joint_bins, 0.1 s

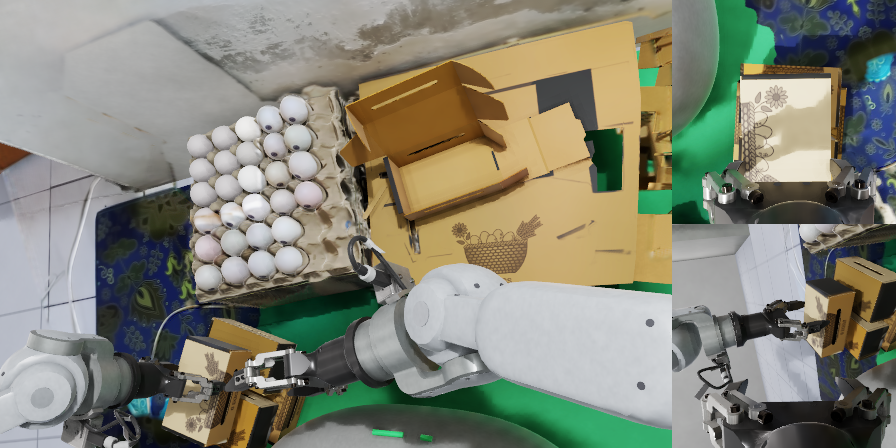R joints 21 60 -96 101 151 -28 -18, 234 154 365, -35 88 -33, -7 -37 -93, 97. L joints -32 -6 110 -119 69 -36 35, 221 351 207, -1 -3 -100, 17 99 -3, 87. Camera 317 -200 974, 18 40 -90, 9 -92 -39

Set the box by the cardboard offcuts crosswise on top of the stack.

128 128 128 128 128 128 128 255 130 126 129 129 134 132 125 218
